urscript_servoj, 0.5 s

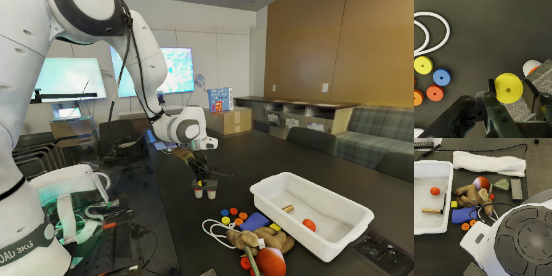R joints 17 28 4 -127 -10 158 18, 511 206 129, 3 -1 -100, -20 98 -1, 33. Camera 277 -432 553, 38 88 -30, 91 -41 -5
servoj([0.2952, 0.4961, 0.0746, -2.2247, -0.1713, 2.7594, 0.3092])
rq_move(153)

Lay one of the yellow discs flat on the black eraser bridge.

servoj([0.3546, 0.5867, 0.0922, -2.0741, -0.1446, 2.6717, 0.3710])
rq_move(255)
